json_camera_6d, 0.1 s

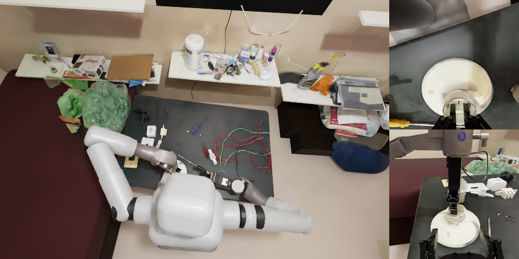R -8 258 1121, -94 -19 29, 29 -89 35, 70. L -120 245 1164, -2 37 93, -92 -37 13, 11. Camera 1238, 2 -36 -93
{"right": {"position": [-0.008, 0.258, 1.121], "rotation": [-0.188, -0.415, -0.890, 0.287, -0.890, 0.354], "gripper": 0.070}, "left": {"position": [-0.120, 0.245, 1.164], "rotation": [-0.397, 0.849, -0.348, -0.918, -0.375, 0.133], "gripper": 0.011}}

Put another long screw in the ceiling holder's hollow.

{"right": {"position": [-0.008, 0.258, 1.121], "rotation": [-0.188, -0.414, -0.891, 0.286, -0.891, 0.354], "gripper": 0.070}, "left": {"position": [-0.118, 0.224, 1.145], "rotation": [-0.422, 0.842, -0.338, -0.907, -0.398, 0.141], "gripper": 0.011}}
